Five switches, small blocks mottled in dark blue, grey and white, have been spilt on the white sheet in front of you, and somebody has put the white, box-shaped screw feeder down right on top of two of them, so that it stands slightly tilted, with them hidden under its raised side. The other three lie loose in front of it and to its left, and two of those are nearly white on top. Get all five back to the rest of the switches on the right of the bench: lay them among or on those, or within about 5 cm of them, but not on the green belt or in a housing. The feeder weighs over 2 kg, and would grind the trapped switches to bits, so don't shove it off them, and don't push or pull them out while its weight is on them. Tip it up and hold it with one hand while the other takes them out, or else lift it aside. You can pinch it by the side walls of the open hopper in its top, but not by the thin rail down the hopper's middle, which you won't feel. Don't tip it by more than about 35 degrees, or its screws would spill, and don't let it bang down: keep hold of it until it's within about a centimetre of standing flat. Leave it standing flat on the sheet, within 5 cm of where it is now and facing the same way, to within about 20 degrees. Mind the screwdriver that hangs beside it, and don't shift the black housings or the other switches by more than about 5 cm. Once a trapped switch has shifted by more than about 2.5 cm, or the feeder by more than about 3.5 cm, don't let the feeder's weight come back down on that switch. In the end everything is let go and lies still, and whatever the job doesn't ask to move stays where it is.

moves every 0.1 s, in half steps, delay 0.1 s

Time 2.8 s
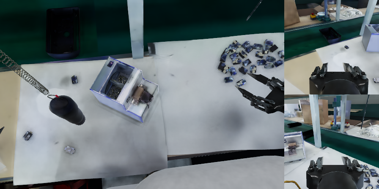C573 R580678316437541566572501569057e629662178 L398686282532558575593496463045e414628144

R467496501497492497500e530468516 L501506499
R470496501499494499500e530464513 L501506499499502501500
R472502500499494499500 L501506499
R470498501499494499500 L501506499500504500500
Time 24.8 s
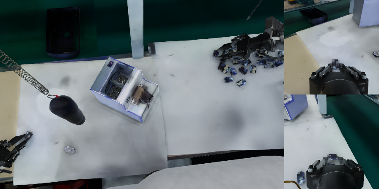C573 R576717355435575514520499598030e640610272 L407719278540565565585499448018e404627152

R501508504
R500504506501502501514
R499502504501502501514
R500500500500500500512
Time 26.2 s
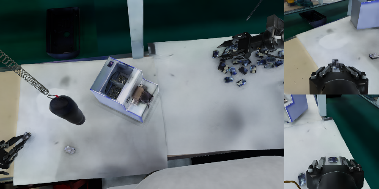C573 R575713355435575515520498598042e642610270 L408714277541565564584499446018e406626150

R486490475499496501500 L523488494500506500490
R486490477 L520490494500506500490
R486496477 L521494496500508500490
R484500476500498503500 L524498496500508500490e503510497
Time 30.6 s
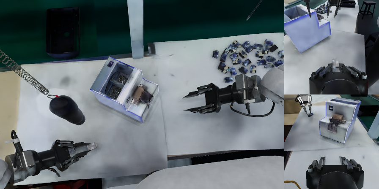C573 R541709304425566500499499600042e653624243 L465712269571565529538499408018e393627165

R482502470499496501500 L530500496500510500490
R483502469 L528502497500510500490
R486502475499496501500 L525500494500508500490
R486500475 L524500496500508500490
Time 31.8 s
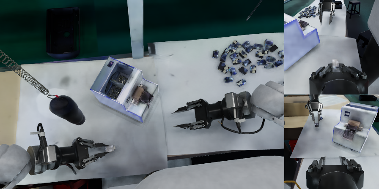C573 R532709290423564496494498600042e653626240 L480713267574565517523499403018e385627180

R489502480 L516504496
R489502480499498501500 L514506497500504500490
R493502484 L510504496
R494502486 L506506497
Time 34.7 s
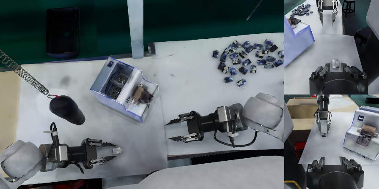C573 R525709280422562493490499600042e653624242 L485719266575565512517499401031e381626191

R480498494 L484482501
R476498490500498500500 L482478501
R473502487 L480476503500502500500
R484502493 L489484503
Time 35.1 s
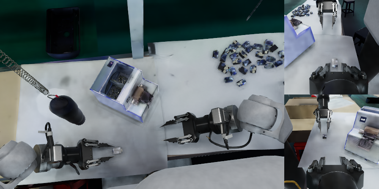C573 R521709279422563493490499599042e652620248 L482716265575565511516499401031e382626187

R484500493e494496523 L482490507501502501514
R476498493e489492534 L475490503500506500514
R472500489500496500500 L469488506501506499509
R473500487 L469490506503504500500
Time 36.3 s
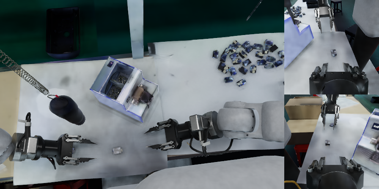C573 R508710273423564491488499599042e641613272 L467713265576565498499498400044e383627187

R476500490 L467498507503508500500
R480500491 L475498506501506501500
R480500491 L475498506500506500500
R477500494 L473498504500510500500
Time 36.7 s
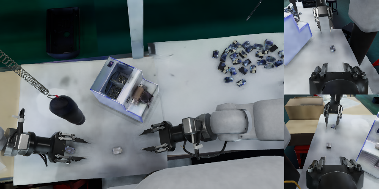C573 R504711272423564491488499599042e637613278 L462712266576565494493499400044e382627189

R475500491 L469500506500510500500
R476500490 L470498507501510499500
R480500491500498500500 L475498506501506501500
R482500493 L475498506501506501500
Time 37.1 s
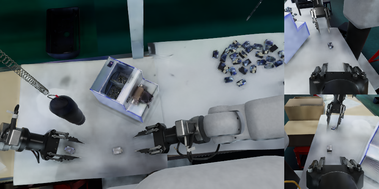C573 R500711270423564491487499599042e633613283 L457713266576564489487499401044e381627193

R480500494 L476496504500508500500
R480500494 L476498507500506500500
R480500494501498499500 L477498506500506500500
R483500494 L480498503500506500500
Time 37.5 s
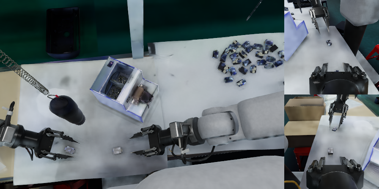C573 R496711269424564490487499599042e629614288 L452713266575565485482499402044e380626195

R483498494 L482498504501506501500
R487498496 L487496504
R490498496 L489496506501504499500
R489500497 L489496503
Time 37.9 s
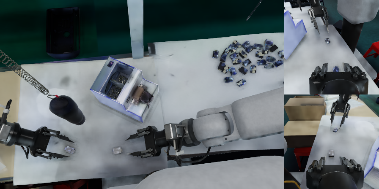C573 R493712268424564490487499599042e626615291 L449713266574565482477499403044e380626197

R489500497 L487498501500504500500
R490500499 L489498500
R490500499 L490498504500504500500
R490500499 L490498504
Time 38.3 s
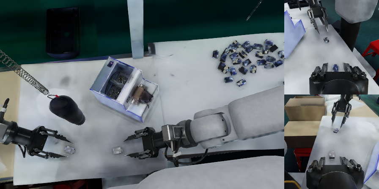C573 R491712267424564490486499599042e624615293 L446713266574565480475499403044e379626198

R490500499 L490498504500504500500
R490498499 L490498501
R492498500 L490498501500504500500
R490500499 L490496501
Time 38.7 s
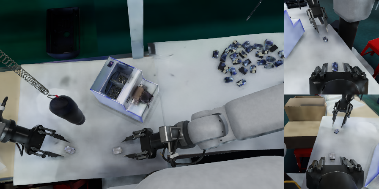C573 R490712266424564490486499599042e622616295 L445713266573565478473499404044e379626200

R490500499 L490496504500504500500
R490500499 L490498504
R490500501 L490498504503502500500
R493500501 L493496501
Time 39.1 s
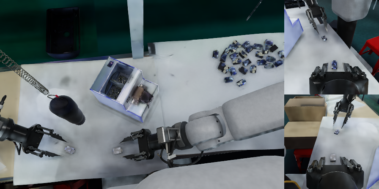C573 R488712266424564490486499599042e621616296 L443713267573565477471499404044e379626201

L497496500
hold
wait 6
R499504499499498499500 L503506500
R496510499 L506510500
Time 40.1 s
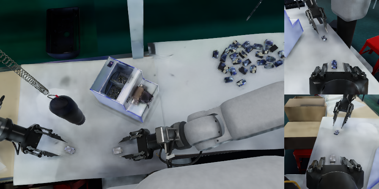C573 R488712266424564490486499599042e620617297 L442712267573565477470500404044e379626201

R494512500 L508514497
R494510500 L508512497
R494508500 L507512496
R494508500 L507512496
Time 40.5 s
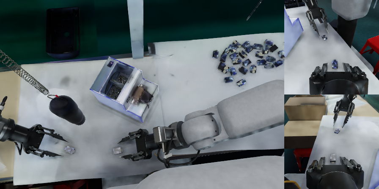C573 R487715266425565489486500599042e617618299 L443715267573565478471500404044e379626202

R496508499501498501500 L507510496
R496506499 L506510497
R496508499 L506512497
R496508499 L507512496
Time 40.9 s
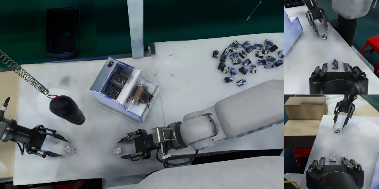C573 R486716265425565489485499599042e616619300 L444716267573565478471500404044e379625203

R496508499 L507510496
R496508501 L507510499497502500500
R494508500 L507510499
R494508500500498500500 L506512497
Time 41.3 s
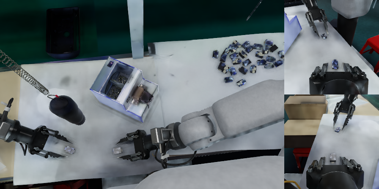C573 R485718265425565489485499599042e615620301 L446718266572565477470499405044e379625204

R496504499 L503510497
R499500501500498500460 L503506497500500500460
R499498499500500500460 L501502499500500500460
R499498501501500501470 L501502499500500500468
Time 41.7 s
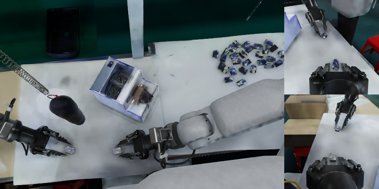C573 R485719265425565488484499599024e613621302 L446719266572565476470499405024e378625205

R500498497500500500483 L500502497500500500484
R500500497499500501483 L500502497500500500484
R501500499500500500483 L500502500500500500484
hold
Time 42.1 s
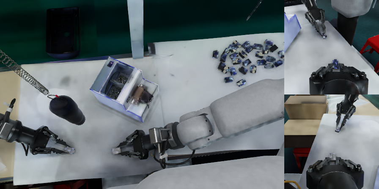C573 R484718265425565488484499599018e614621302 L446719266572565477470499405017e378625205

hold
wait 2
R504494501
R507486501
R518478507
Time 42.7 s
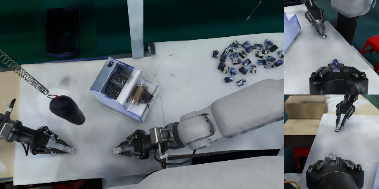C573 R485717266425565489484499599018e616619300 L446719266572565476470499405017e378625205

R528472509
R540474520
R547478524
R552488535501504501490
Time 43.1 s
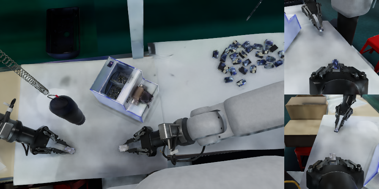C573 R492713268425565488484500599018e623615293 L446719266572565476470499405017e378625205

R555494538
R556500540
R558500544500504500490
R558500544e552508428
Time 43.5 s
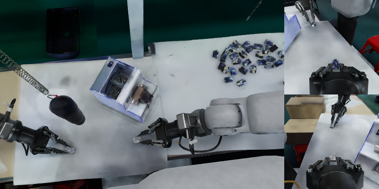C573 R503711275424565489485500599018e635612280 L446719266572565476470499405017e378625205

R558500544501504499490e548514427
R558500547
R558500544500504500490
R558500547501506501490
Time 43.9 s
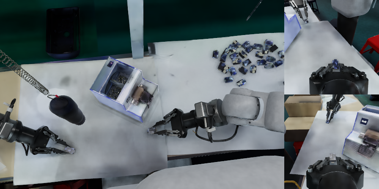C573 R517711283424565490487500599018e645615264 L446719266572565476470499405017e378625205

R559502545
R558500544
R559500545501504499490
R559500545
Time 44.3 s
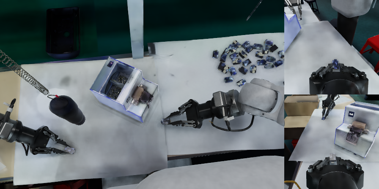C573 R529711291424565492489500599018e650619253 L446719266572565476470499405017e378625205

R559500545500504500490
R559502545500506500490
R561502547
R559500545
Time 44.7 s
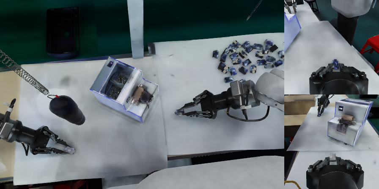C573 R539711298424564493491500600018e652622246 L446719266572565476470499405017e378625205

R561498547503504500490
R562500545e504512482
R562500545501504499490
R561502544
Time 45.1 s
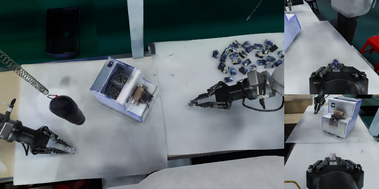C573 R551711306424564495493500600018e653624243 L446719266572565476470499405017e378625205

R559500543500504500490
R561500544501504499490
R562500545501504499490
R561498544
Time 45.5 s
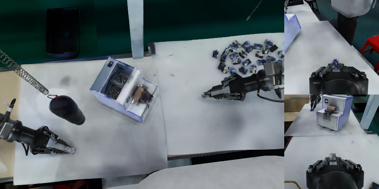C573 R565711315424564496495500600018e653624244 L446719266572565476470499405017e378625205

R558500541501504499490
R538502527
R530510518
R527514518
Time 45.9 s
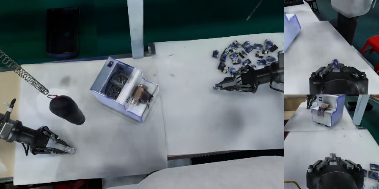C573 R572711321424565498497499600018e652622246 L446719266572565476470499405017e378625205

R528516517
R520520509499502499490
R511522503
R506520500
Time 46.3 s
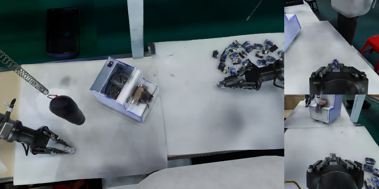C573 R577714324424565499497499600018e651621249 L446719266572565476470499405017e378625205

R504516501
R504514501
R504514501
R504514501
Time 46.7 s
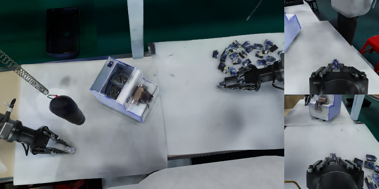C573 R577717324424565499498499600018e651620252 L446719266572565476470499405017e378625205

R503512500
R503508500500500500514
R500504500500500500514
R500504500500500500511
